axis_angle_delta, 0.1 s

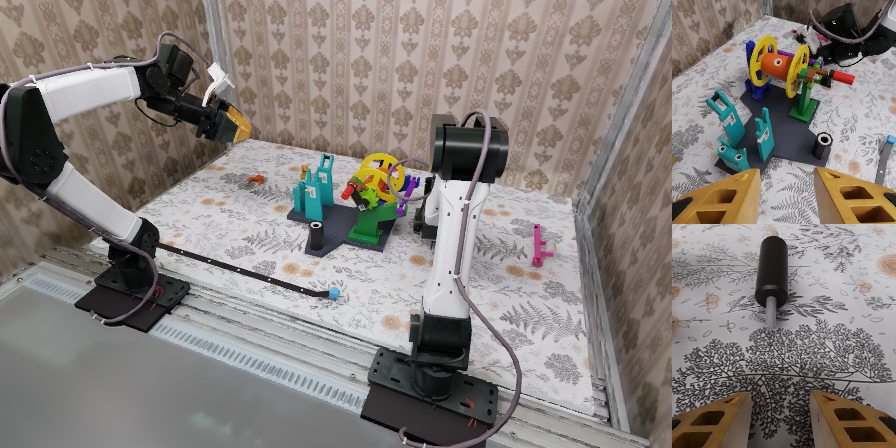R 434 -232 25, 83 4 -56, 5 -100 1, 31. L 260 179 276, 42 -80 -43, -88 -48 3, 30. Camera -405 -304 598, 76 31 -58, 38 -92 0

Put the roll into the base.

right position: 1.4 0.5 1.5; rotation: 0.15 -0.94 -0.29 3.7; gripper: 3.2
left gripper: 3.0
